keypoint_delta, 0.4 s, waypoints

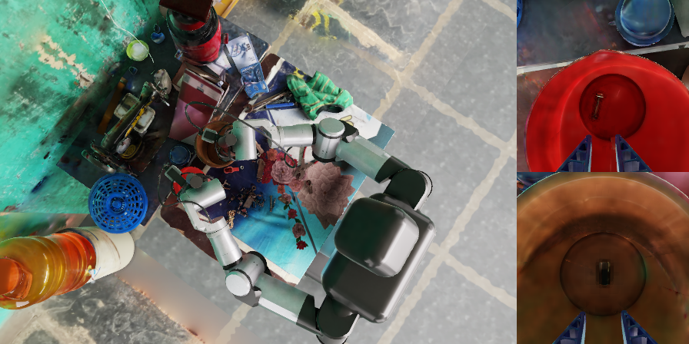R -133 1360 259, -38 92 12, 32 1 95, 29. L -249 1315 104, -33 91 23, 65 5 76, 20. Camera 1501, 0 99 12, 100 0 0

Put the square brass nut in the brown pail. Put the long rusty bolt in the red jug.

R556450505501499511529514465 L581487447513493520511498535
